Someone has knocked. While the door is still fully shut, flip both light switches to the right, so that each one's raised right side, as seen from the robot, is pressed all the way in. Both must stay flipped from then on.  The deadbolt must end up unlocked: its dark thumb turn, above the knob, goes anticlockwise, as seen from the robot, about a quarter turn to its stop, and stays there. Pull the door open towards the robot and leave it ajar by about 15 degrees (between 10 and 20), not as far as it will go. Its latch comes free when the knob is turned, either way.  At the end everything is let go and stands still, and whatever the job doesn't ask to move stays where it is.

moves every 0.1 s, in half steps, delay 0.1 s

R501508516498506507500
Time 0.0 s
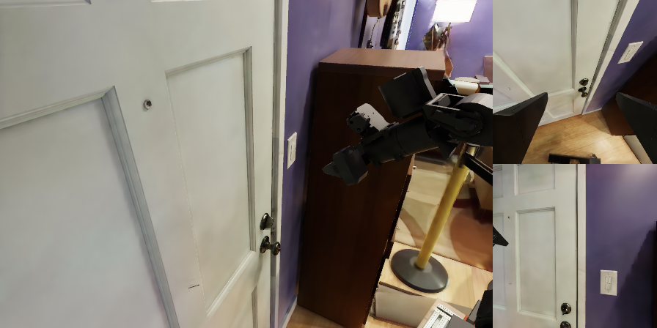C529 R541578385451563560577499564086

R504516532496514514500
R506530565493526525492
R507540586490532535492
R511550606488536546491
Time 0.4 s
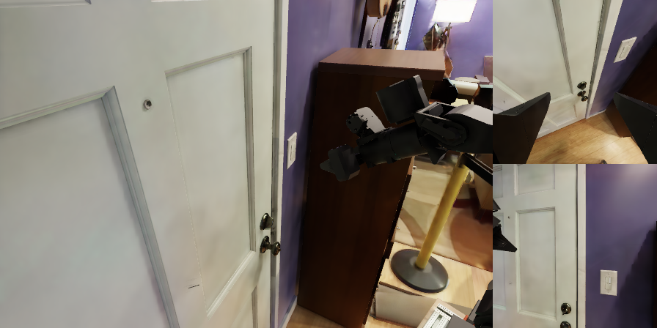C529 R542583397451558565585514551075

R510554615489536550495
R511556618487534552489
R508554615487530552500
R508554615488526554488
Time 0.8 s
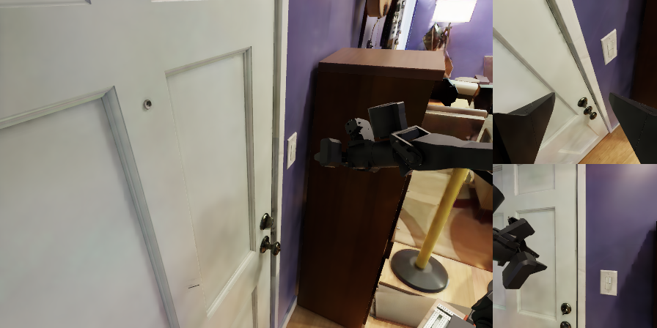C529 R545592422449546573583548528058

R508556617488524554500
R510556616489520556489
R511554618489518556500
R508554617488512561487
